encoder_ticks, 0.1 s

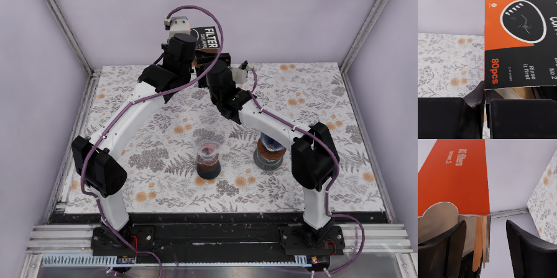R joints 41 113 95 6 31 97, 493 51 308, 97 16 -17, -17 -1 -99, 54. L joints -33 105 109 -31 -37 -14, 474 116 331, 93 12 -35, 11 -99 -6, 2. Camera -181 9 953, 51 2 -86, 0 -100 -2
2513,3328,3130,2111,2406,3154,54,1672,3244,3291,1693,1622,1894,2

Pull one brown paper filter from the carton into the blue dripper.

2515,3330,3096,2131,2410,3156,54,1672,3244,3291,1693,1622,1894,0
